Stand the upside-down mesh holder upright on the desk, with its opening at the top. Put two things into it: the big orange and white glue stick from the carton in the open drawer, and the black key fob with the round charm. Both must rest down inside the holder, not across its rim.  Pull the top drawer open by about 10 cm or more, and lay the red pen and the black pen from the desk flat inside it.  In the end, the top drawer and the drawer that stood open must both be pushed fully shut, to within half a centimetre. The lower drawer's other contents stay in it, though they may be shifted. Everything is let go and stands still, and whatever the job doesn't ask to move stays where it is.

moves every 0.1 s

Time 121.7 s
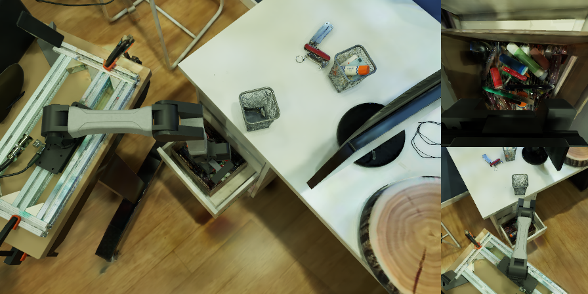C574 R484833346512598516431520430039

R479508500500500505500
R479508500500500505500
R479508500500500505500
R479508500500500505500
R479508500500500505500
R479508500500500505500
R479508500500500505500
R481502501500500505508
R484496502500500505508
R480493501500500505505
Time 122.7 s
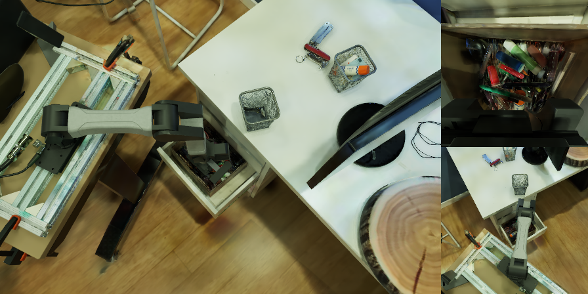C574 R481833346510598516431519430048

R483489499500500503500
R487487498
R492488497
R500493498500500496500
R506497498500500495500
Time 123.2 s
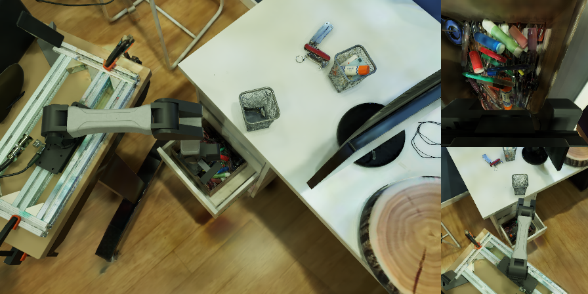C574 R472831346504599516430514430046

R511501499500500495500
R512504499500500495500
R512506500500500496500
R514508500500500497500
R510509500
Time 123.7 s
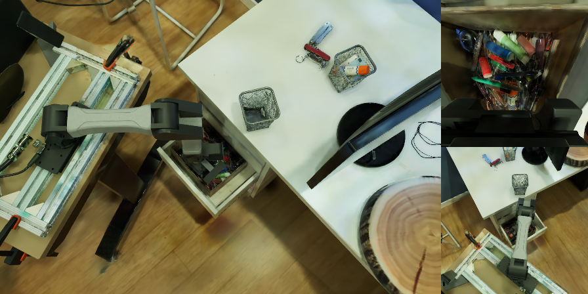C574 R478831346509598516431518430046

R503510500
R494511500
R491511501500500504500
R488510500500500504500
R487509500500500504500
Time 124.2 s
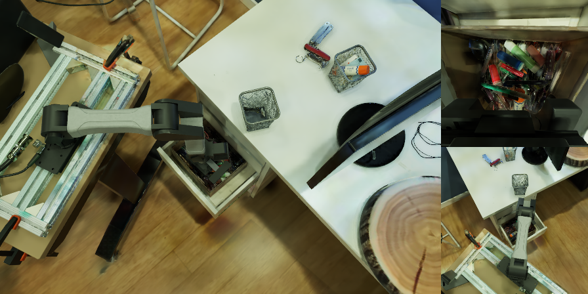C574 R482831346512598516431520430046

R486509500500500504500
R486509500500500504500
R486509500500500504500
R486509500500500504500
R487508500500500504500
R491504500
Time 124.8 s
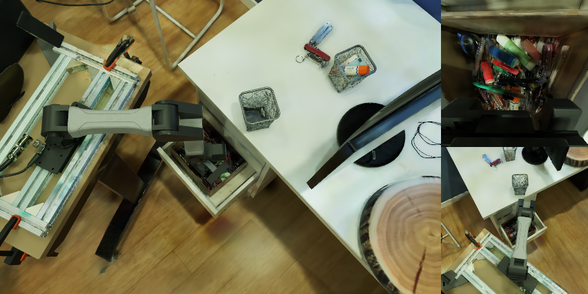C574 R479833346508598516430517430046

R497501501
R503499501
R505499501
R504499501
R502499501
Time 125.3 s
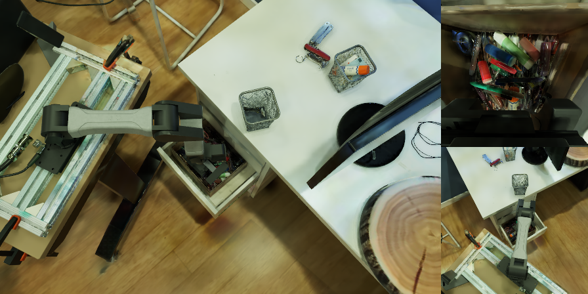C574 R479834346508598516430517430046

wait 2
R497502499
R493505498
R493507498
R491510499
R493511500500500500493
R497511502500500500493
R502508502
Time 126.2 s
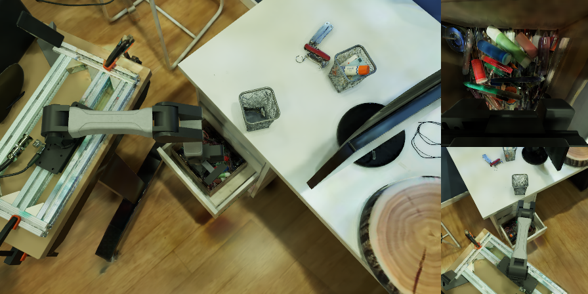C574 R477836346507598516430516431038

R504507502
R505507501
R505506501
R505503501
R503501501
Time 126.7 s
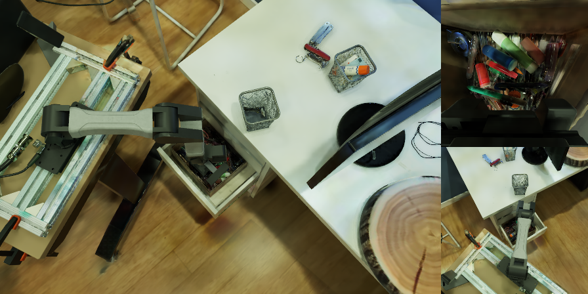C574 R480837346508598517430518431039

R500502501
R500502501
R500502501
R499502501
R499502501
R499502501
R499502501
R499501501
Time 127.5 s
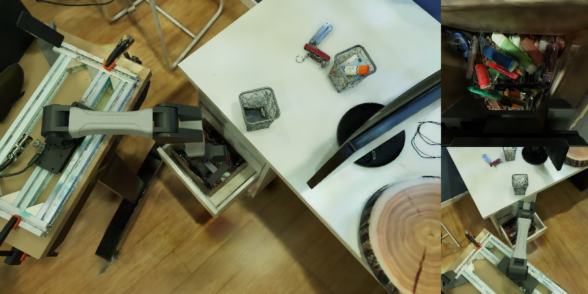C574 R480837346508598516430517431039

R499501501
R499501501
hold
R499501501500500500461
R499501501500500500461
R500500501500499499475
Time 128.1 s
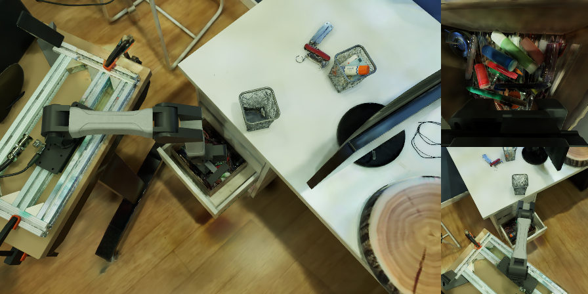C574 R480837346508598516430517431022

R500500501500500499479
R500500501500500499479
R500500501500500499479
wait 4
R501491502
R502483503500499498490
R496466500501499500490
R494450496501498502490
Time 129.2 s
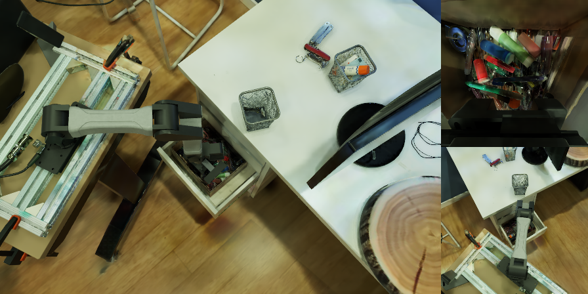C574 R477834346508599514430516430022

R500431490503501504490
R502422487506503506490
R510415486508504505490
R517409485510506503490
R518406488511505501490
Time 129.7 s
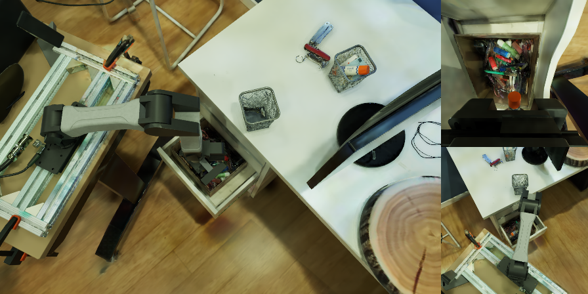C574 R477807341504599516425513435022

R514406491511504500490
R510407494510502498490
R506408495510501497490
R505409496509500495490
R507409496508499493490
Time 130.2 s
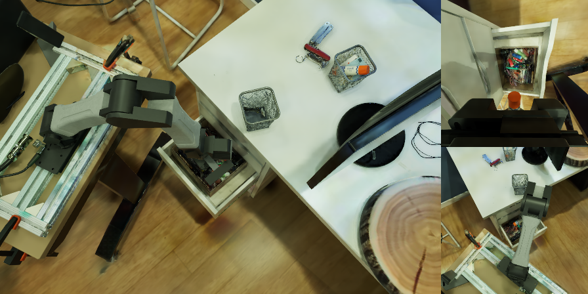C574 R485775338512597522425523439022

R509409497506497490490
R509410498505495488490
R509411499502493485490
R509412499501491483490
R512414501498488480490
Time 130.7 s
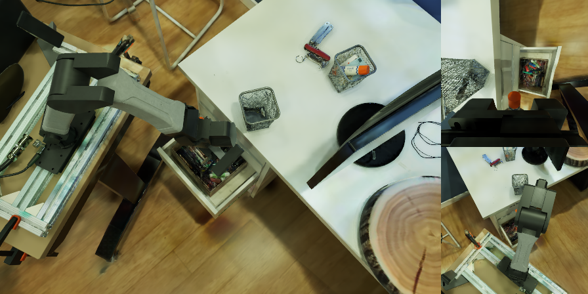C574 R494742337534592522435539434022

R517416503496485478490
R528419505492481474490
R540418509489477470490
R555420511482473465490
R564422510476470462490
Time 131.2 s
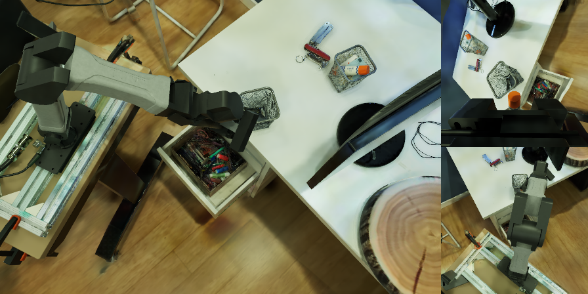C574 R508717340557579523468546417022

R569438509469469462490
R572454508463468463490
R558485506463472473490
R542511504464475483490
R521519499472483492490
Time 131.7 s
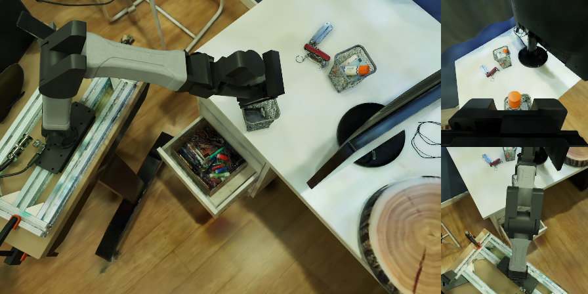C574 R529710348573565522516516402022

R512513497479488495490
R510497494487493495490
R511487493492496494490
R511484493496498494490
R510485494497498495490
